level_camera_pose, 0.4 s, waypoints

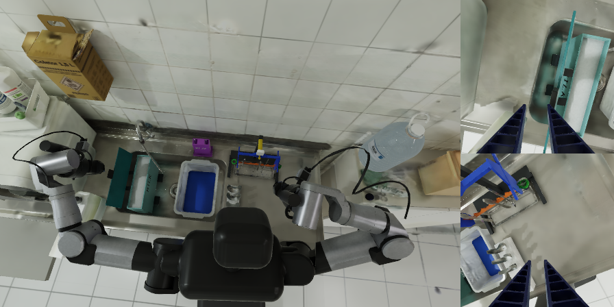R 214 904 188, 0 93 36, 82 20 -53, 19. L -570 978 301, -3 97 25, 99 -1 14, 29. Camera 1326, 1 93 37, 100 -1 0
R554726297500593536582520447019 L357744325497597525599499514029

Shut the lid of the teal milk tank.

R554726297500593536583520448018 L357749325497597525599499514000
